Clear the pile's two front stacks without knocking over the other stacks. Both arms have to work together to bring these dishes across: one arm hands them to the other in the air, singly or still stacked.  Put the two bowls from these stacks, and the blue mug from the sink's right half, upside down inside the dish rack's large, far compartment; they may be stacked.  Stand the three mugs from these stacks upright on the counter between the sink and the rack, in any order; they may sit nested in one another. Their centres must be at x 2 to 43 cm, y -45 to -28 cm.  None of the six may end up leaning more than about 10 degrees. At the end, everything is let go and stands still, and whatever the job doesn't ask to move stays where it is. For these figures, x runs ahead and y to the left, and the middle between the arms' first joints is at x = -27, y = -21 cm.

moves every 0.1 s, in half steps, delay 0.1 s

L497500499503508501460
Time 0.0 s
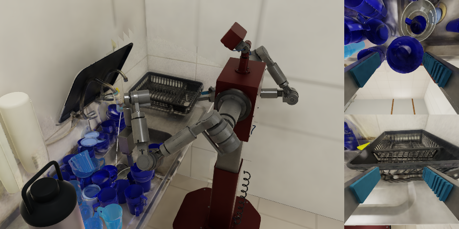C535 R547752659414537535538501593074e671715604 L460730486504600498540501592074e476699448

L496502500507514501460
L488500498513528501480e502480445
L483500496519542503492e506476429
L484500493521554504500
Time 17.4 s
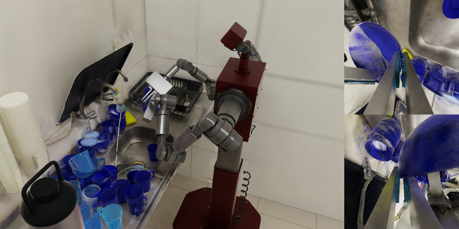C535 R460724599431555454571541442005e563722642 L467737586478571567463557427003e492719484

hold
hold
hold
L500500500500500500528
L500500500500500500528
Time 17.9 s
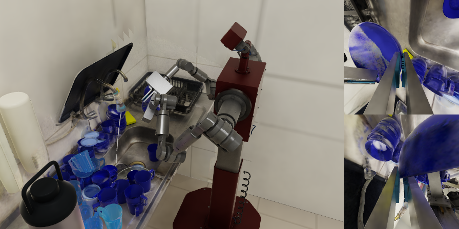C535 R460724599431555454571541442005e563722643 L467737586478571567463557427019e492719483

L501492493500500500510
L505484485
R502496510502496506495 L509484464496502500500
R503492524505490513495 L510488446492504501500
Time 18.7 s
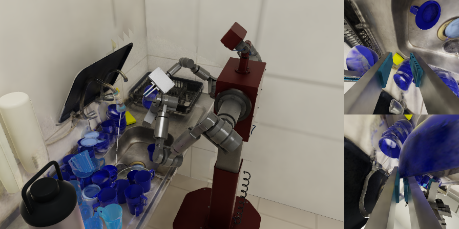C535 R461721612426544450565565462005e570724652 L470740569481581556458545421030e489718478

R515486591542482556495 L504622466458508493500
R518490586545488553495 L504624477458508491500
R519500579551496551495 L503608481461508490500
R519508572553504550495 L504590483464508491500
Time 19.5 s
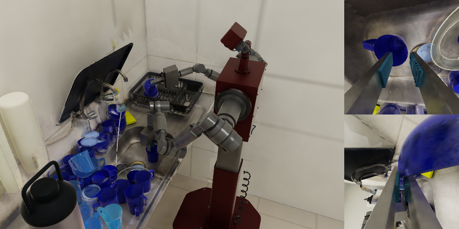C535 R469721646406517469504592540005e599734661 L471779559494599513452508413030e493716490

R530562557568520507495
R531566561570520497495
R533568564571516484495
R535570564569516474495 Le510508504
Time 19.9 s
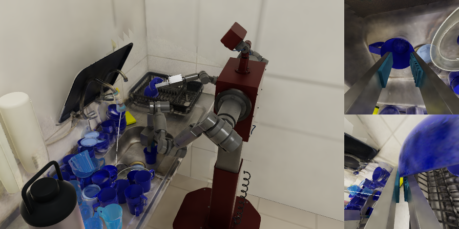C535 R476735660403525494510558581005e610738657 L471779559494599512452508413030e493716490

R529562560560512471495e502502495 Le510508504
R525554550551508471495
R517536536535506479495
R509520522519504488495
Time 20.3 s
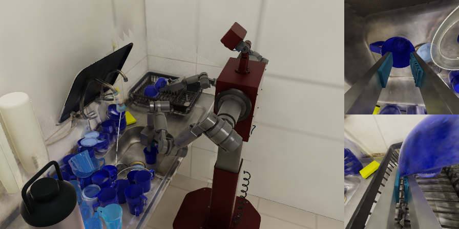C535 R482748672411543517525515596005e610738656 L471778559494599513451508413030e494716491

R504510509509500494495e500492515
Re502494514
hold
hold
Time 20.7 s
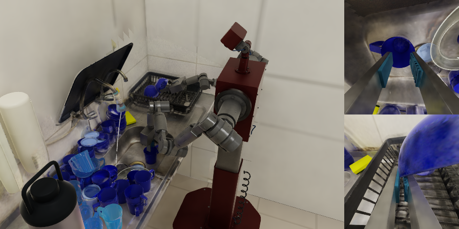C535 R482749673412544518525510596005e610738657 L471779559494599513452508413030e494717491

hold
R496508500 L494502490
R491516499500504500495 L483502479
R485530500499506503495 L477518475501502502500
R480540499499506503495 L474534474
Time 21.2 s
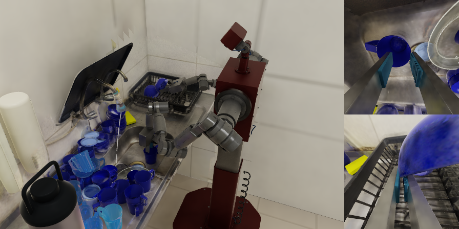C535 R481752674412544521527510596005e609738656 L468779557494599513451508413030e494717489

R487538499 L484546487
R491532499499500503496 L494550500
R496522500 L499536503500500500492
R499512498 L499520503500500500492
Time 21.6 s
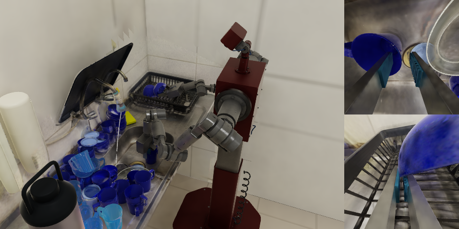C535 R479759674412543522529511595005e609740651 L465788554493599513451508413027e494719486

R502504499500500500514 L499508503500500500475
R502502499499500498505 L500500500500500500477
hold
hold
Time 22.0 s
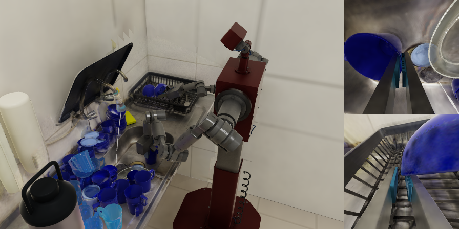C535 R479760674412543522529511595011e609740650 L465790555493599513451508413003e494720486

hold
hold
hold
hold
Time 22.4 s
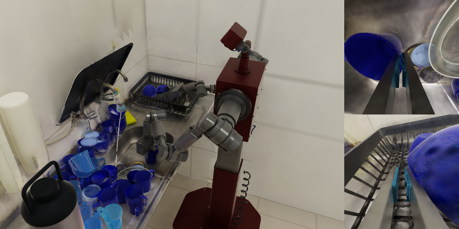C535 R479760674412543522529512595010e609740650 L465790555493599513451508413003e494720486

hold
hold
R501502502499502498500 L500492500
R503504501500502494500 L500482500
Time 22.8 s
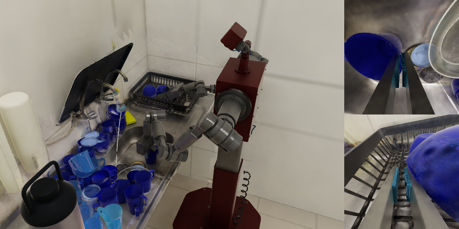C535 R479760674413543522529511595010e608740651 L465790555493599513451508413003e494720486

R506508498497500488500 L498462501
R508512499496500484500 L498446501
R516506496496500484500 L499432503
R522502495496500484500 L502424504503500501497
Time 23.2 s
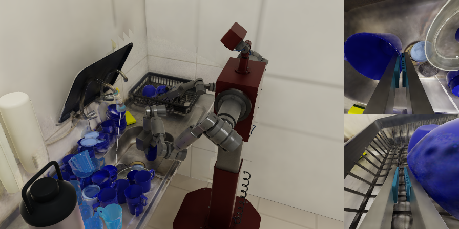C535 R480762673417551521530512595009e606739653 L466781555493599513450508414003e493718487

R529484491498500490500 L504422526518500508497
R535468486498502494500 L508424546529500514497
R536450477484504493500 L513426570547504520497
R534436467472504494500 L517426590562506525497
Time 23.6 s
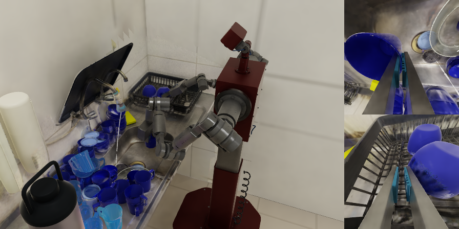C535 R487757669421558519532513594009e605738656 L467763563486594530449519416003e492718484

R527428455454504493521 L516426597567510522497
R521426446439504488521 L515422602571514521497
R517428435428498488505 L516418597572520518497
R516434429424494488500 L518412592570526517497
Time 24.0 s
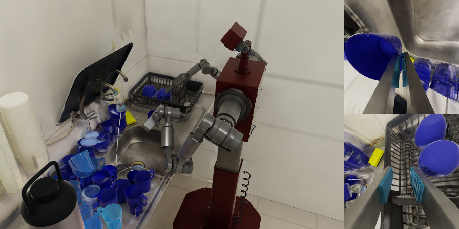C535 R493741658427567491537550578030e596734660 L471744587479557579434551445003e500729474

R514442423422490489500 L518416575561528512497
R513446419423488492500 L518422560551528507497
R514450419423488492500 L510442539533520506497
R515454420423486492500 L505464522519514503497
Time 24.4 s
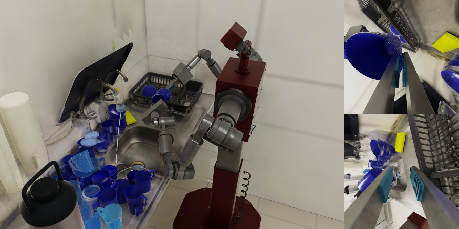C535 R496730643433558454537581546030e588732660 L474729600492525597423560478003e500731468

R515454420422486493500 L505480511512508502497
R515454425422488493500
R514460434431488494500
R513462443439490493500
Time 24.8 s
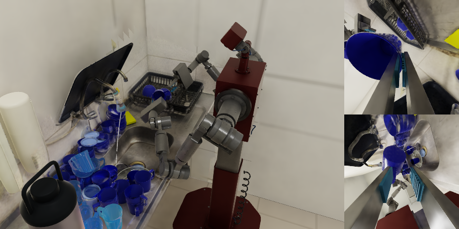C535 R499720626441524423540592498030e587735653 L475725602497518598421560486003e496727467

R509472459457494494500
R507484475475496497500
R504494488488498498500
R500500496
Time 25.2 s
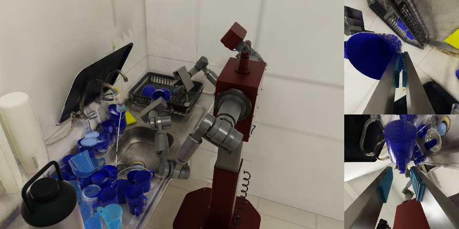C535 R500715619445503417544586474030e587738646 L475725602497518598421560486003e496727467

hold
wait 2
R494500485
R489498472500498500500
R482498460
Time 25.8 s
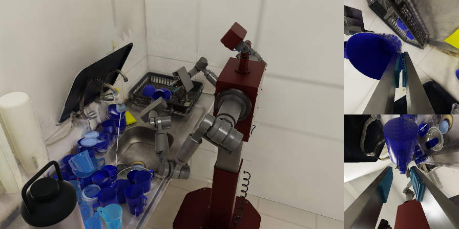C535 R499715617444502417544586473030e587738644 L475725602497518598421560486003e496727467

R475498454500496500500
R481498464500496500492
R489500479501500502492
R495500489500500500475
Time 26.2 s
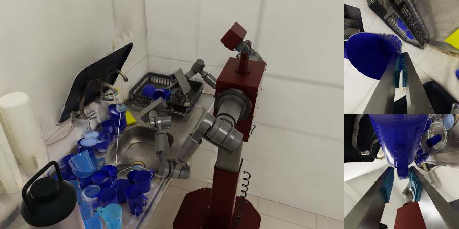C535 R495715609446502416544586474024e584738641 L475725602497518598421560486003e496727467

R499500498500500500477
R500500500499500498487
R500502500499500498487
R500502500499500498487
hold
L500498500498500501527
L500500500498500501527
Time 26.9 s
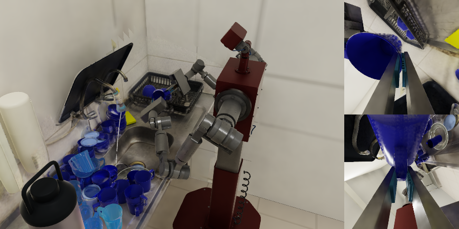C535 R495715608446502416544586474013e584738640 L475725602497518598421559486011e496728467

L499498487501498497510
L501494476
R501504513506502504490 L499498451493500494500e483488453
R502508525512506508490 L494502427488502492500e470476432
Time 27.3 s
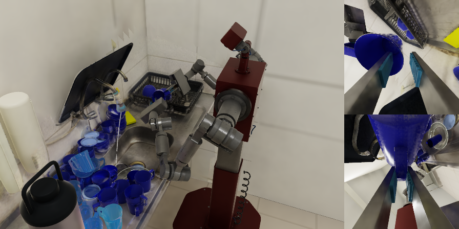C535 R495715608446502416543586474013e585738641 L476725596497520598422561485029e494726461

R503520550526512515490 L488512401475502486500
R505530576538518519490 L483520384466502479500
R502540596549526519490 L477528373458498476500
R502546611558530522490 L476530372452496472500
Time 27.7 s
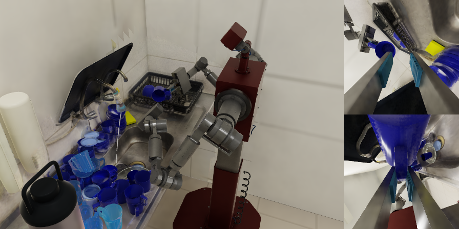C535 R495720620436514424531595491013e589739645 L473728576501538592429566474029e487717446

R502548616561530516490 L476532367453494476500
R499550615561532512490 L479528368454490478500
R497550616562532505490 L481528369455488479500
R497550616564532498490 L485528368456486481500
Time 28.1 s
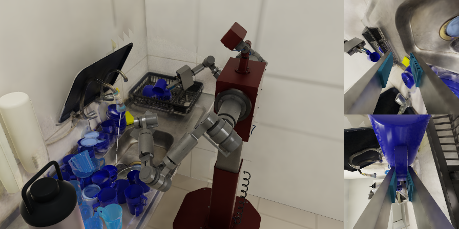C535 R495732649417537458523591535013e598740650 L468736544507570571445562444029e480698431

R496548618563530491490 L486526365455484484500
R496548618563528485490 L488526365455482486500e504458466
R500542621563526479490 L491528366457480489500e507468469
R502538622560524471490 L493528365455480490500
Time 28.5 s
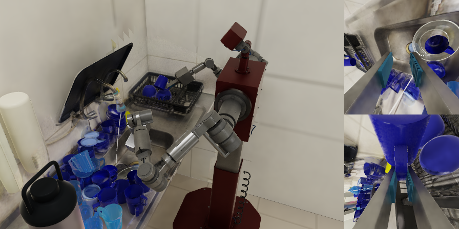C535 R494742675418557499542562566013e600738655 L465742515508589545461544419029e481686422

R507532623556520462490 L495528366458480491500
R511528623551518455490 L495528366459480495500
R510518610541514457490 L497526382464482495500
R509510591532508461490 L497522398468484496500e509500485
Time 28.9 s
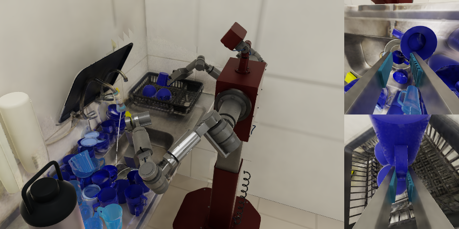C535 R496748698437572530562523575013e594732662 L465747490509597521473523406029e483681417

R508504562522506474490 L498516427478488498500e508510493
R507502538513504484490 L499510455485492500500
R503500518505502491490 L500504478491496499500
R500498506 L500500494
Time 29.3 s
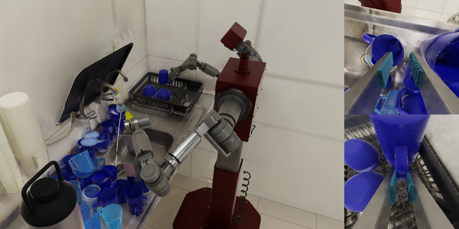C535 R497750710452576543567501575013e587726667 L465750477509599507481509402029e484681415

hold
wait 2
R501510497 L499514498
R503520497 L500530500
R505540496 L501546502501500502500
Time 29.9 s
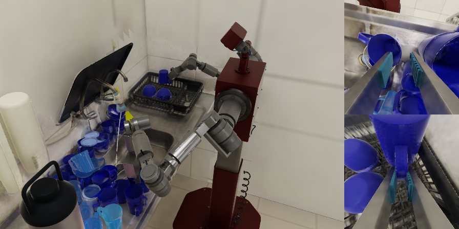C535 R498751710452577543567500574013e587726666 L464752476509599506481508402029e484682415

R506554493 L502558504
R504550494 L503544501500500500492
R503540497 L503524501500500500492e505526502
R501526497 L500510500500498500475e505520502
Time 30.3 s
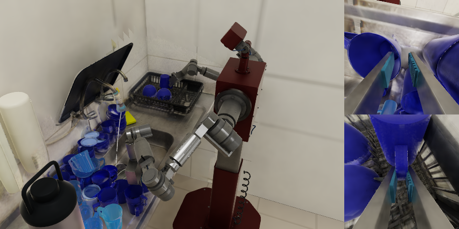C535 R499760710453577544567499574013e591729665 L465762477508599507481508402024e485686414

R502514499 L499502498500498500477
R500506500501500502515
R500502500501500502515
R502500499500500500506
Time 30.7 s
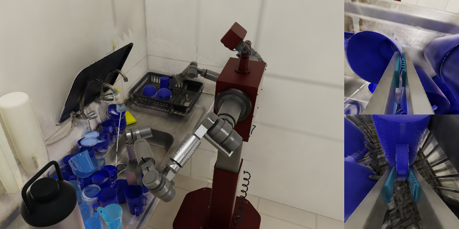C535 R499763710452576544567499574028e592731664 L465763477508599507482508402003e486688415

hold
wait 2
R503492497 L500490500
R508484493 L501482502
R511472474501496497500 L499474518500504500497
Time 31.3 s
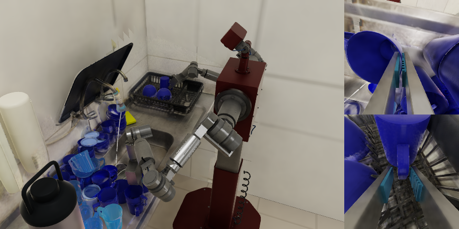C535 R500762709452576544567499574028e593731664 L465762477508599507482508402003e485688415

R511460459501492497500 L499468535501506497497
R507452432500484496500 L504472568506510498497
R501448411501476493500 L505476593509514501497
R490450390501466493500 L510484615516518502497
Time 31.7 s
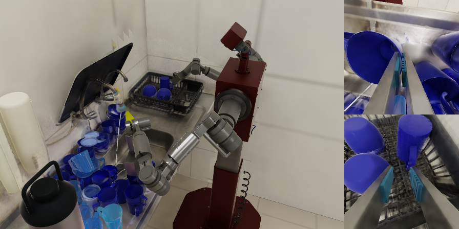C535 R502753698451577540560497580028e591730663 L465756487510599509476511403003e481690423

R487458378501462491500 L513494627522522502497
R487466372503460490500 L517498631525520503497e492552575
R487470372503460492500 L518496629524518505497e497554577
R488476369503460492500 L516498630519516503497
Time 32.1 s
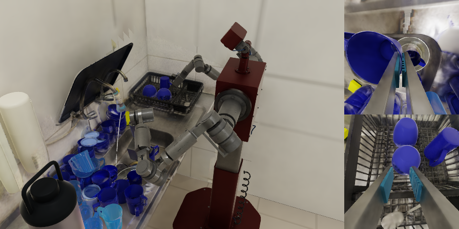C535 R499744672447580526535492593028e583728660 L468754514509597523462525411003e477697439

R488480369504460494500e461480490 L514498630513514501497
R490486368503460497500e467480492 L513496633506512500497
R492492369505460496500 L510494630502510499497e506508636
R493498367506462498500 L509492617499508498497e515502628
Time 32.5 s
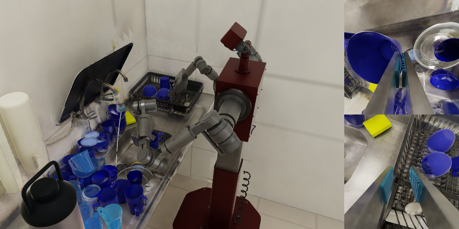C535 R496741639444582510501488599028e573725655 L470754546512595529453531418003e477701463

R494498362504462500500 L508496600497506497497
R496504363504464500500e469488467 L505498569
R495504366505466502500e470486469 L502496542
R497506370506468504500 L501498519
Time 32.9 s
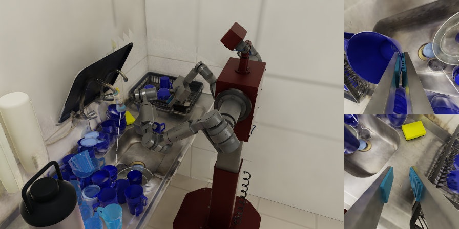C535 R495741613443582499477485596028e567723647 L472753560514595527451531418003e479699481

R497506365505470507500 L500500504e512514513
R499506380503474507500 Le511516511
R500506399502480506500e476482473
R499504429502488504500e476478488
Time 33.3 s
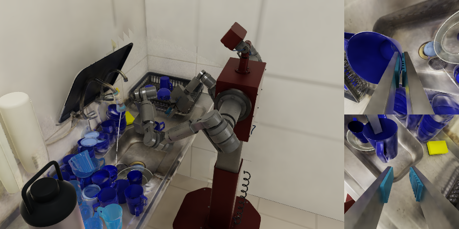C535 R494743584440579489458480588028e562722637 L471753562514595528451531418003e480700484

R498500458502492504500
R501500480
R500500496
hold
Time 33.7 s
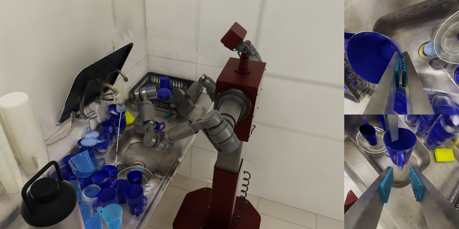C535 R494743578439578487454479586028e560720636 L471753562513595527451531418003e480700484

hold
R495508498
R487514495497500499500
R477524492
R470534491496498502500
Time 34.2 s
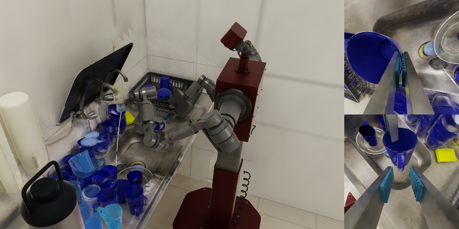C535 R491745577439578486455481587028e560720636 L471753562514595528451531418003e480700484

R473532492e500496515
R478528494e494490511
R483518496500500500494
R490512497499500498494
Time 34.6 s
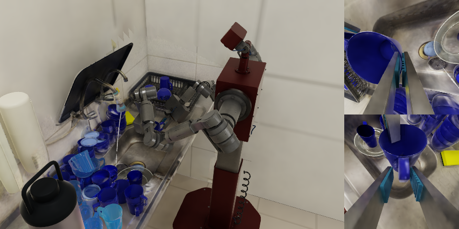C535 R487751575439577484453481587026e560720637 L471753562514595528451531418003e480700484

R497506499500500500476
R500500500500500500477
R500500500500500500489
R500500500500500500489
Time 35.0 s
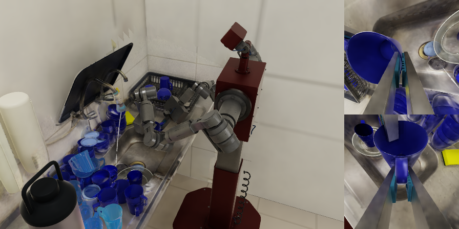C535 R486752575439578484454482587012e560720637 L471753561514595527451530418003e480700484

R500500500500500500489e496494506
hold
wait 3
L500498500500500500527
L500498500500500500527
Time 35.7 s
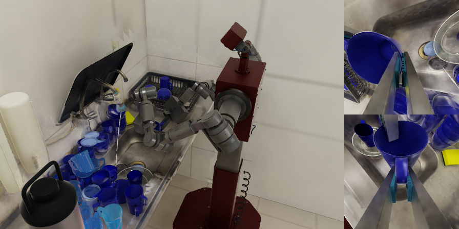C535 R486752575439578484454482587012e560719638 L471753561514595527451530418011e480700484

L499490498500502500510
L498480494
R496504512500506500490 L491468478502500504500
R493506525498514501490 L488458464501502508500
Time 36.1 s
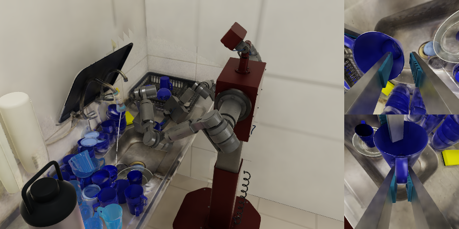C535 R485752575439578484454482587012e560719638 L471750561513595528451531419029e479699482

R484510550496528502490 L481460437502506514500
R475514571494538502490 L474466415504506520500
R467516593491548506490 L472482395500508526500e491518409
R461516611489556509490 L473494379496512528500e499520397
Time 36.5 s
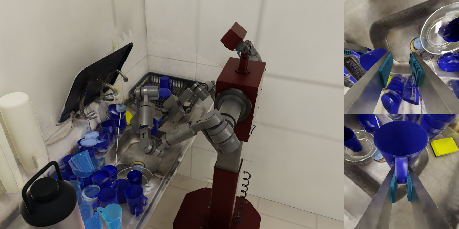C535 R480755590434575499481486597012e563722639 L466741543500596529442524422029e476699467

R458514614487556512490 L475498376491512521500
R459514612487556512490 L480498372485510517500
R465512594489548509490 L487496372479508511500
R470512581491540506490 L490496370474508506500
